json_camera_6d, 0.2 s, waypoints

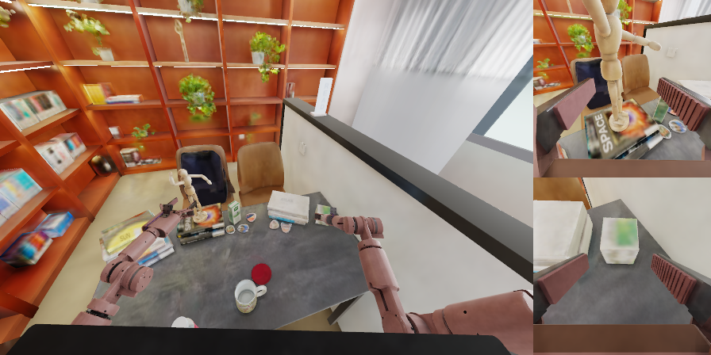R 310 207 875, 13 16 98, 98 15 -16, 81. L -347 100 739, 17 -44 88, 98 12 -13, 80. Base. Camera 789, 3 -79 -61
{"right": {"position": [0.310, 0.207, 0.875], "rotation": [0.172, -0.976, 0.135, 0.976, 0.150, -0.156], "gripper": 0.081}, "left": {"position": [-0.347, 0.100, 0.739], "rotation": [0.049, -0.887, -0.458, 0.984, 0.122, -0.130], "gripper": 0.080}, "base": [0.000, 0.000, 0.000]}

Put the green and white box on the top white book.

{"right": {"position": [0.310, 0.206, 0.899], "rotation": [0.178, -0.975, 0.132, 0.975, 0.156, -0.158], "gripper": 0.081}, "left": {"position": [-0.347, 0.100, 0.739], "rotation": [0.049, -0.888, -0.457, 0.984, 0.121, -0.131], "gripper": 0.081}, "base": [0.000, 0.000, -0.001]}
